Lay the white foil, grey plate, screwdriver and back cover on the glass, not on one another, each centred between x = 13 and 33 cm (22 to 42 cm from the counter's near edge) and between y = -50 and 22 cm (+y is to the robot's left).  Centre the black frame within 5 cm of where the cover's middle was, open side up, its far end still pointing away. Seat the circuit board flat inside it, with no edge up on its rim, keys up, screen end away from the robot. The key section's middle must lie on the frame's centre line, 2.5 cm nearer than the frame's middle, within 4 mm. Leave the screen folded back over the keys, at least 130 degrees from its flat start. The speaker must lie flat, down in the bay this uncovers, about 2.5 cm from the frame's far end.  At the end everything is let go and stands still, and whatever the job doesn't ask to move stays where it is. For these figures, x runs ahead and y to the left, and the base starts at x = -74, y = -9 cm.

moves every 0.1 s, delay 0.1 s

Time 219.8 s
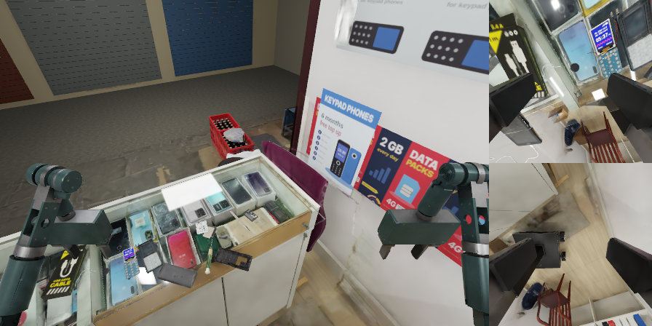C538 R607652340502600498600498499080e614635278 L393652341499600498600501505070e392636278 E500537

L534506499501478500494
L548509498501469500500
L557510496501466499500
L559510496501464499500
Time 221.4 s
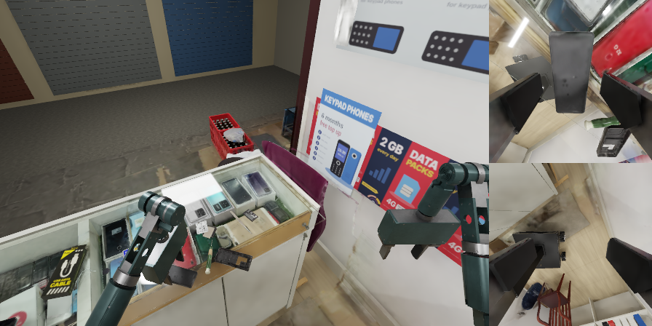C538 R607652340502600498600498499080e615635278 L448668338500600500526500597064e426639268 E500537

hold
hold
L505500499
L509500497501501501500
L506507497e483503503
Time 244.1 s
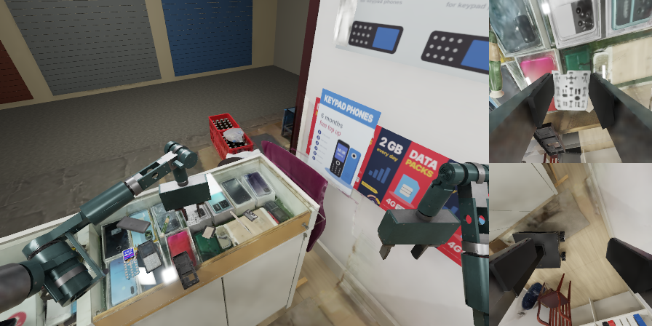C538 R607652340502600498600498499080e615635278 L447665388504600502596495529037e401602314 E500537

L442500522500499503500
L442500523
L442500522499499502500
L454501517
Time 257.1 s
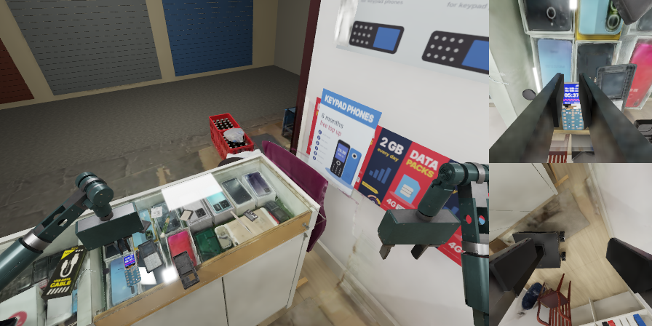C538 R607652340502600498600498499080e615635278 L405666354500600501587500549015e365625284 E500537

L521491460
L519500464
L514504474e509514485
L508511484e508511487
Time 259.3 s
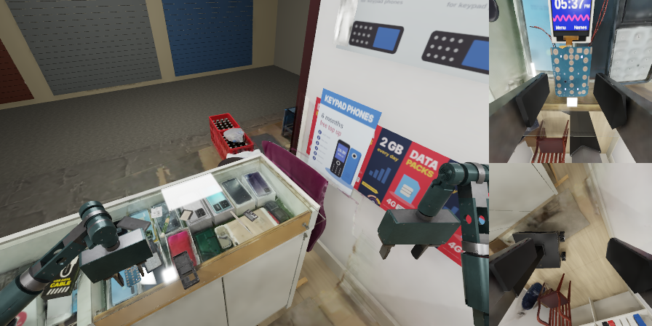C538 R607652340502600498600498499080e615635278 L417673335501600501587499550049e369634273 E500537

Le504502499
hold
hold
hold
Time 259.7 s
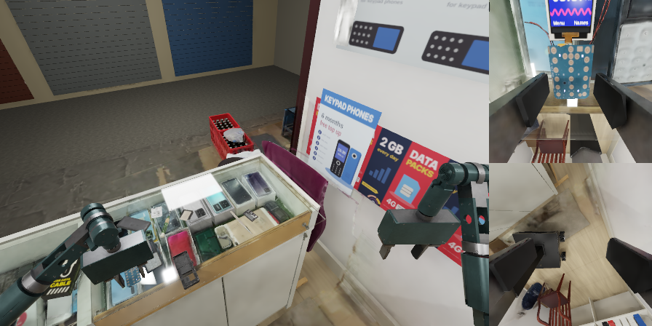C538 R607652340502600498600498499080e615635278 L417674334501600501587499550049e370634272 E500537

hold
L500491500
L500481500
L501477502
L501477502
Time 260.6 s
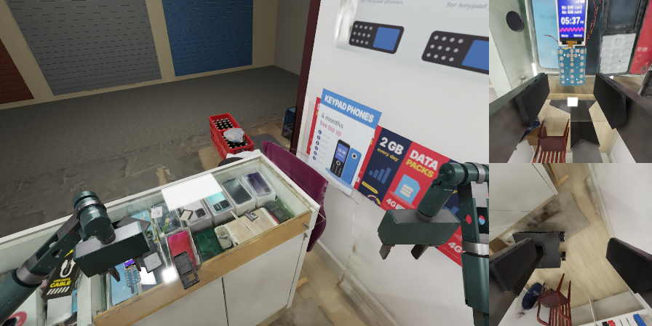C538 R607652340502600498600498499080e615635278 L417664334500600501587499550049e371633276 E500537

hold
hold
hold
L498505503500499500500
L496510507
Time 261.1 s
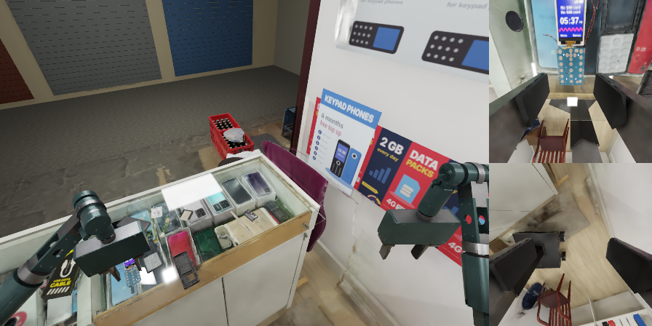C538 R607652340502600498600498499080e615635278 L417665335501600500586499550049e371634275 E500537

L496517506500499500500
L497522504
L498518501
L499512499
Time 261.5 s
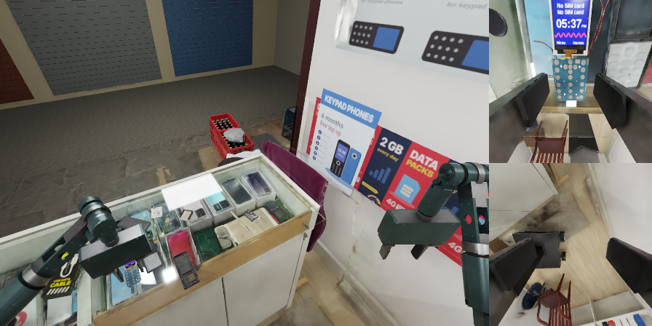C538 R607652340502600498600498499080e615635278 L415673337501600500586499551049e371634273 E500537

L500505499
Le505503498
Le505502498
hold
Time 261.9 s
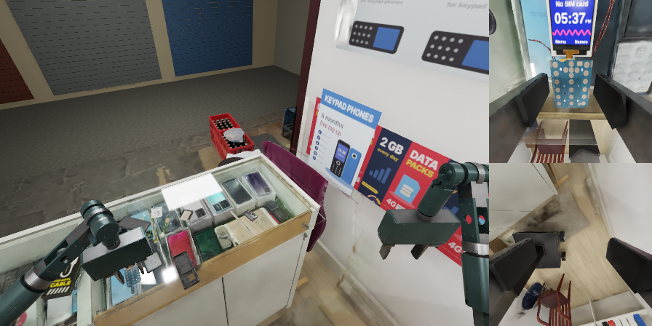C538 R607652340502600498600498499080e615635278 L416674337501600501586499551049e371635272 E500537

hold
hold
L500500500500499500482
L499500500500499500482
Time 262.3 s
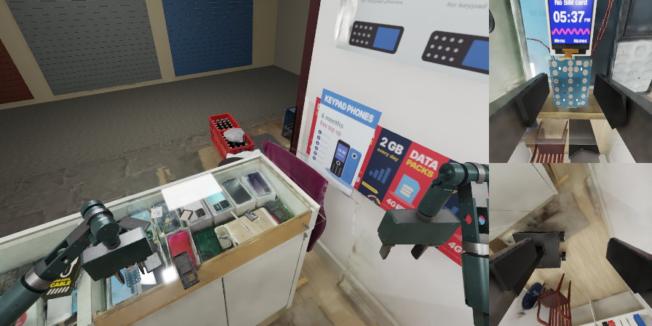C538 R607652340502600498600498499080e615635278 L416674337501600501586499551044e371635272 E500537

L500500500500500500493
L500500500500500501493
L500500500500500500493
hold
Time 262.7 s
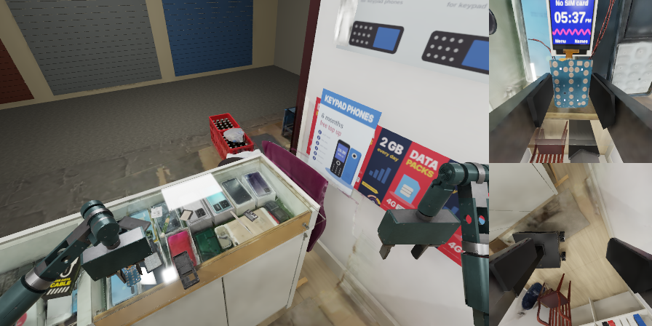C538 R607652340502600498600498499080e615635278 L415674337500600501586499551038e372635272 E500537

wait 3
L500496500498500499490
L500492499496500498490
L501492498487500492504
L502492498478500486500
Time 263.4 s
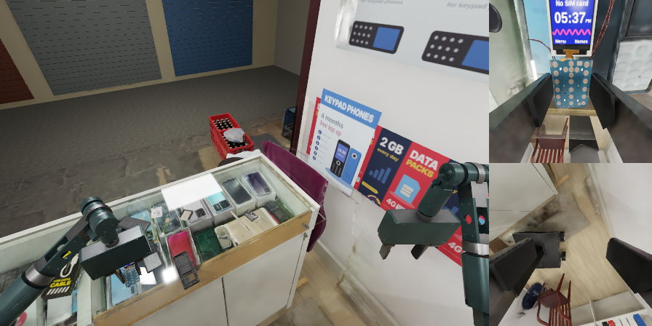C538 R607652340502600498600498499080e615635278 L415673336504600494586500551038e373634274 E500537

L502490501475499484490
L502489500473499484490
L502489501473499483504
L502490502473499483500
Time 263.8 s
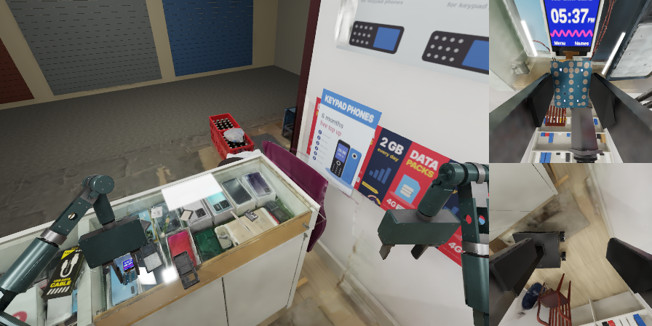C538 R607652340502600498600498499080e615635278 L416669334529583452586500551038e378626289 E500537

L501491502473499484490
L500492503475499484490
L500493503482500488504
L500494502489500493500
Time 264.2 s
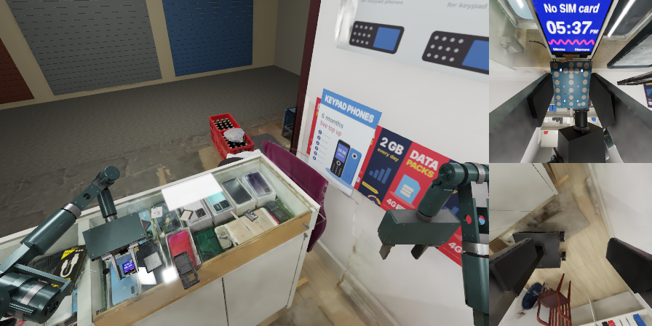C538 R607652340502600498600498499080e615635278 L416667334543555428586500551038e382615302 E500537

L501497501494500497490
L501498501
L501499501500500500504
hold
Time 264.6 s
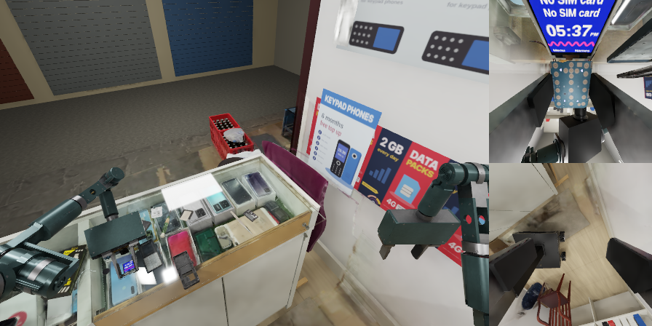C538 R607652340502600498600498499080e615635278 L416666335545547424586501551038e385607308 E500537

L500499500500500500490
L500498501505500503490
L500497501510500506504
L499497499516500509500
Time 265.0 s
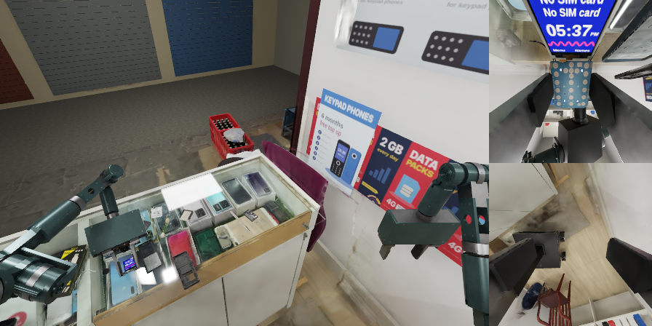C538 R607652340502600498600498499080e615635278 L416665336543553427586501551038e384611305 E500537

L501495499522500512500
L510497499519500511490
L519499499515500509490
L537501500519501511504
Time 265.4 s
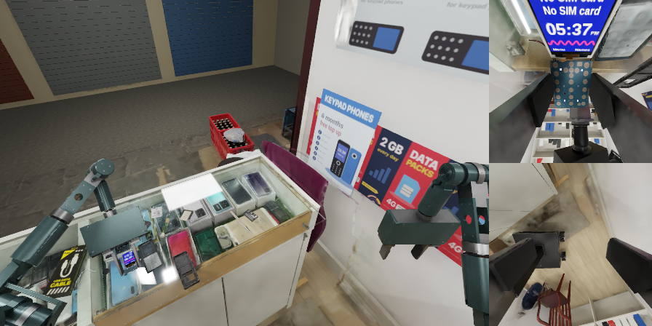C538 R607652340502600498600498499080e615635278 L420663336532579447585500552038e383624293 E500537

L552503501523501514500
L559504500525501515490
L561503500526501515490
L555502499523502513504e532511492
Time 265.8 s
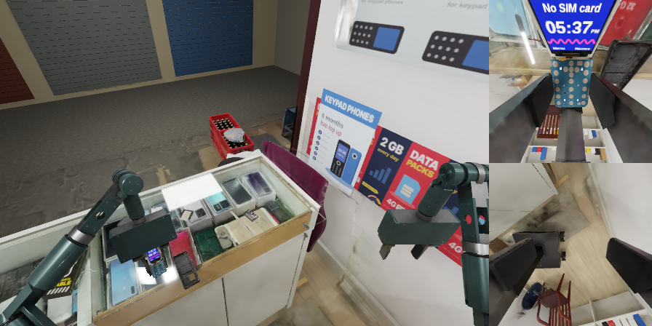C538 R607652340502600498600498499080e615635278 L440665337514596477585500553038e390630289 E500537

L547502499520502511500e530507496
L530507499512501506490
L515512498505501503490
L503513499501500502504
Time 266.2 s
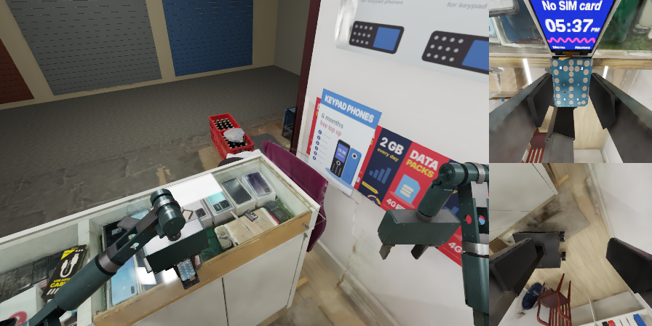C538 R607652340502600498600498499080e615635278 L457667338501600501586498551038e400633287 E500537

L501512498
L500507500500499500490
L500502500
L500500499500500500504
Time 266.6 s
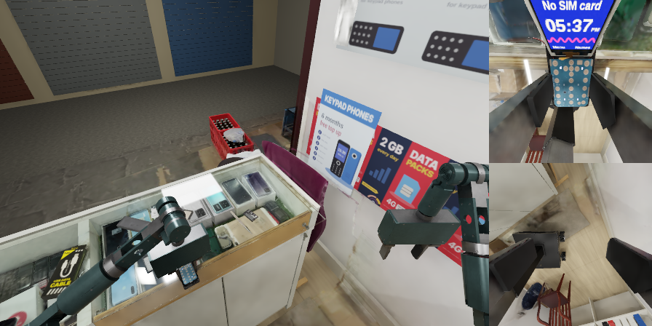C538 R607652340502600498600498499080e615635278 L457671337500600501586499551038e399634285 E500537

hold
hold
hold
L500500500500500500514
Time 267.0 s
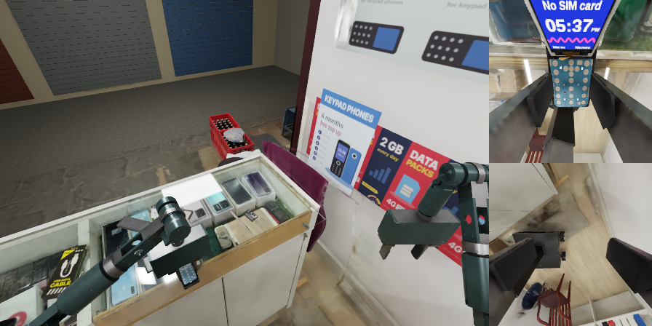C538 R607652340502600498600498499080e615635278 L457671337500600501586499551038e399634285 E500537

L500499500500500500514
L500499500500500500506
hold
hold
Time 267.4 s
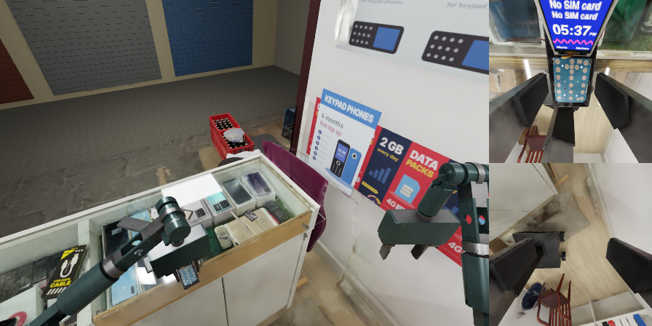C538 R607652340502600498600498499080e615635278 L457671337500600501586499551052e400633286 E500537

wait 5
L498494503493503496500
L496489507486506492500
L494489513478503487500
L492492516471500483500
L491493519469499483500
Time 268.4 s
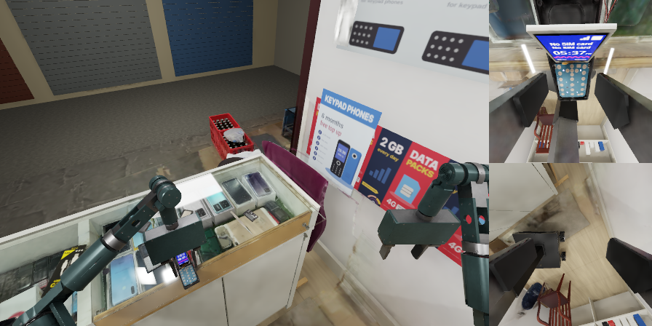C538 R607652340502600498600498499080e615635278 L455668340514596474589500546052e401627293 E500537

L491494519469499483500
L492494516475499486500
L493494513481499490500
L498496508490500495500
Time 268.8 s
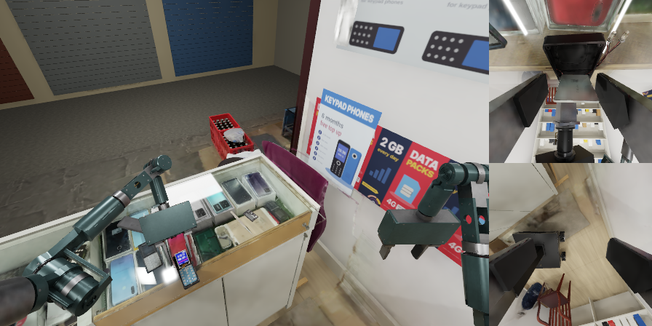C538 R607652340502600498600498499080e615635278 L451667347534569436589499546052e404609309 E500537

L500495503
L501498501e497501500
hold
hold
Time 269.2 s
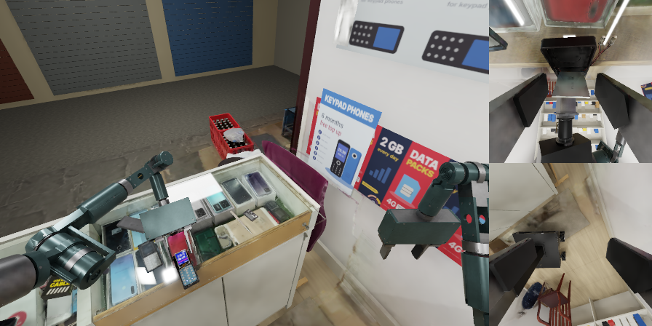C538 R607651340502600498600498499080e615635278 L451666348535567435588499547052e406601314 E500537

hold
hold
L500499500500500500475e497505498
L500500500500500500475e498505498
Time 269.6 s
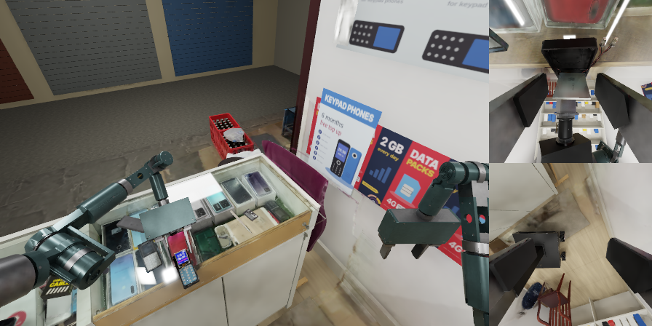C538 R607651340502600498600498499080e615635279 L451665348535567435588499547044e406601314 E500537

L500501500501500500491
L500499499500500500494
L500500499500500500494
L500499500500500500494
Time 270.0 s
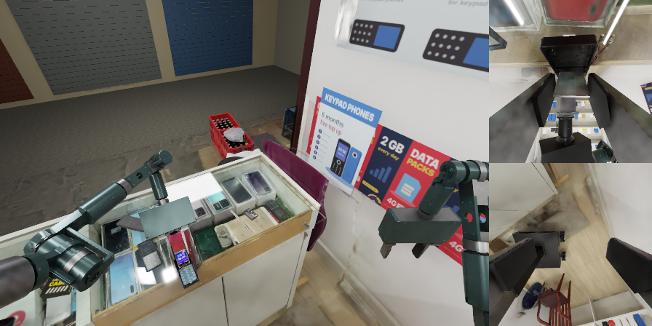C538 R607650340502600498600498499080e615634279 L451664347535567435588499547034e405602314 E500537

L500500500500500500504e500497500
hold
hold
hold
hold
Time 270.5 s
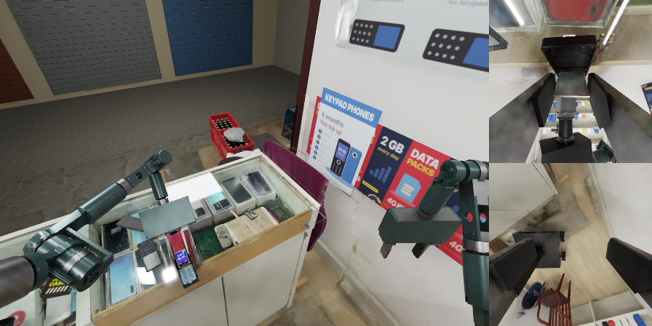C538 R607650340502600498600498499080e615634279 L451664347535567435589499547034e405603313 E500537

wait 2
L500499499503500502500
L501498499506500504500
L502498496513500507500
L502496495518500509500
L502497492520501510500
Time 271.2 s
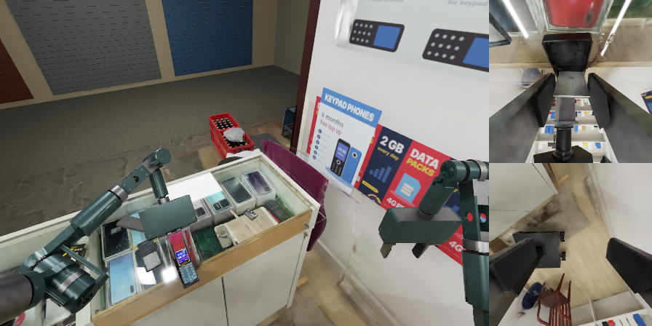C538 R607650340502600498600498499080e615634279 L452662347528581449588499547034e401613306 E500537

L503498492522501512500
L504499492522501512500
L504500492521500511500
L504501492521501511500
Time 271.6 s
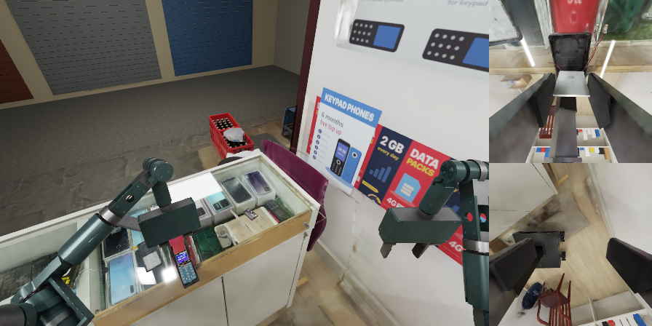C538 R607650340502600498600498499080e615634279 L453661344512597479588500547034e398623298 E500537

L504501491521501512500
L504501491521501512500
L505502491521501511500
L505504491522501511500
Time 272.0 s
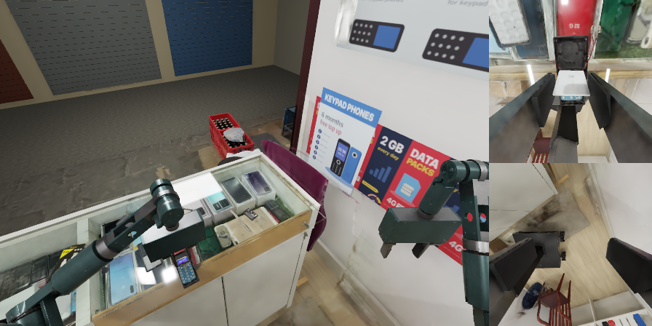C538 R607650340502600498600498499080e615634279 L454661342496600507588500547034e396628293 E500537

L504505491521501512500
L504505491520501512500e512517479
L505505491521501512500e523528461
L507508488519501511500
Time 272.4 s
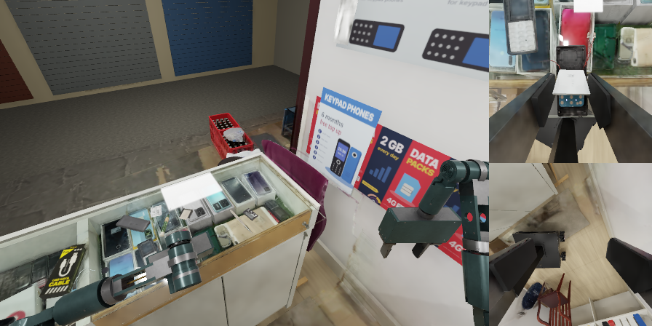C538 R607650340502600498600498499080e615634279 L455662340479589540588499548034e398634285 E500537

L505509489518501511500
L504508491513501508500e522522446
L503508492507500504500e513512465
L501505495
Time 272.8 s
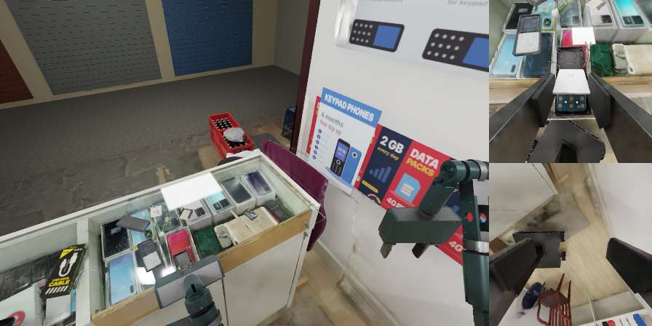C538 R607650340502600498600498499080e615634279 L457664337468573560588500547034e407644265 E500537

L501502498
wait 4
L500502500
L500504499
L500503499e507503487
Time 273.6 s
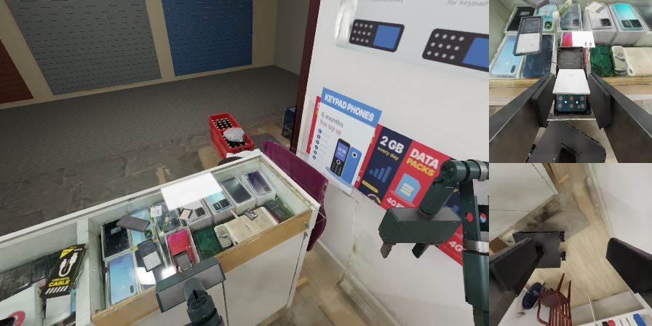C538 R607650340502600498600498499080e615634279 L457665337468572562588500547034e409645261 E500537

Le507503488
L501502498
hold
hold
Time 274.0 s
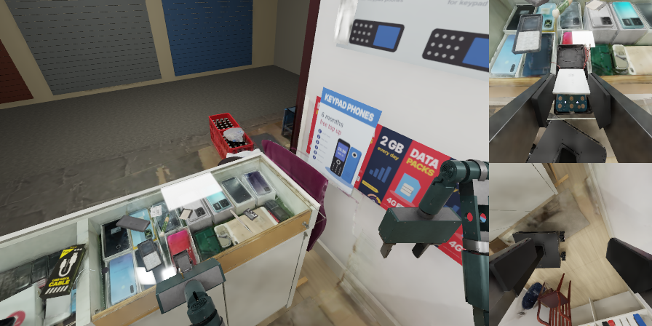C538 R607650340502600498600498499080e615634279 L457665336468572562588500547034e410646258 E500537

L500500500500500500515
L500500500500500501515
L500500500500500500505
hold
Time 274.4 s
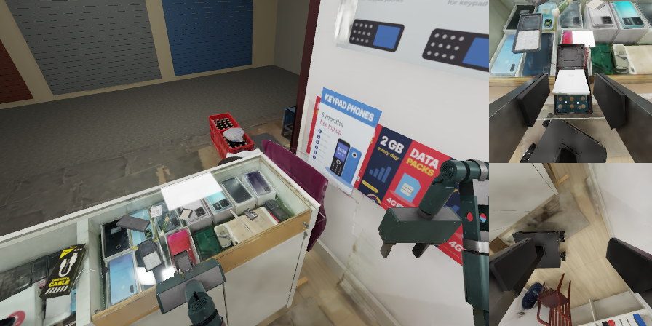C538 R607650340502600498600498499080e615634279 L457665336467572561588500547048e410646259 E500537

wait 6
L499496502493500497500
L497492505486500493500
L496483510477499486500
L495478512469499482500e534482533
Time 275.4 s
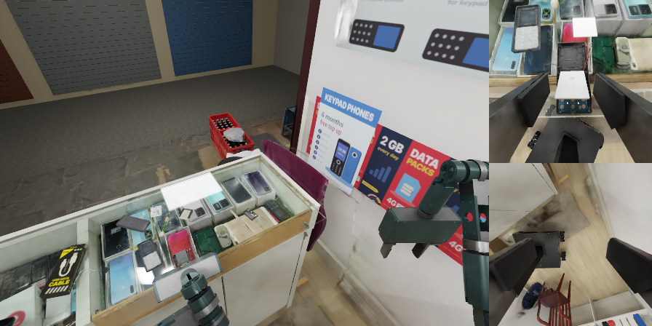C538 R607650340502600498600498499080e615634279 L456664337473583548589501546048e414644262 E500537

L494477513471500482500
L492480511474501484500
L479489506485512493500e481488532
L467496504496524499500e450499521
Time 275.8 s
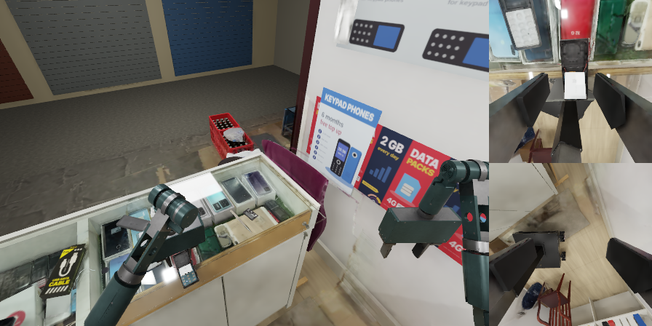C538 R607650340502600498600498499080e615634279 L452656341495599511591500542048e422637275 E500537

L452504501498532502500
L447505499498537501500
L444505499498538501500
L445505499497537502500
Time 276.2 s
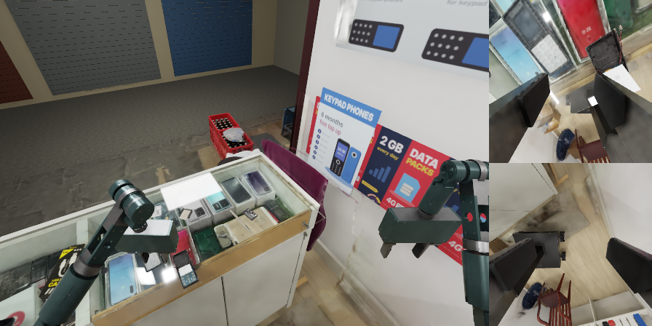C538 R607650340502600498600498499080e615634279 L433657340499600507600502491048e398637279 E500537

L443505499497538502500
L443505498498538501500
L445505498498536501500
L446505498498535502500
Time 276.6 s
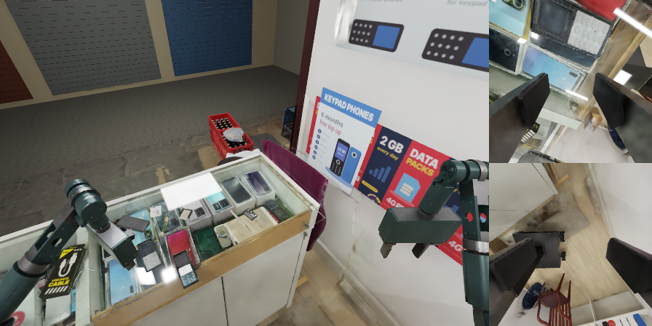C538 R607650340502600498600498499080e615634279 L408659340501600503573501431048e371632277 E500537

L461506499498525502500
L474508499498515501500
L486513499499508500500e492501490
L490517499e499506488
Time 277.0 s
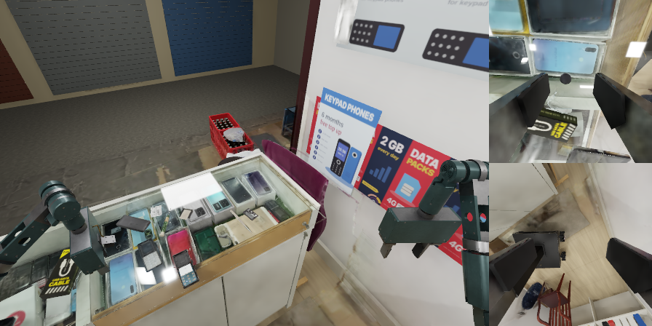C538 R607650340502600498600498499080e615634279 L396662339500600501552501414048e358627274 E500537

L497511498
L499504499
hold
hold
